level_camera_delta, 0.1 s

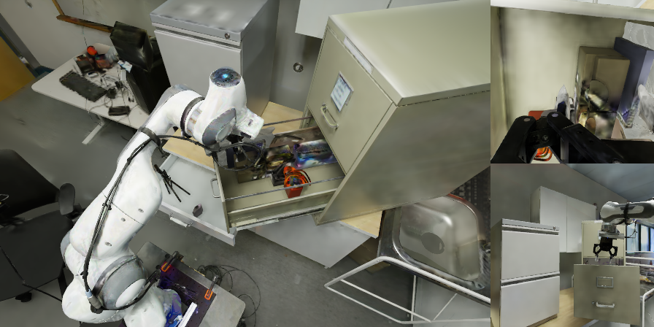R -32 681 524, 5 99 16, -31 -14 94, 67. Camera 1116, 0 82 57, 100 0 0

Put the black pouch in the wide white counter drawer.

R539533508502501503501
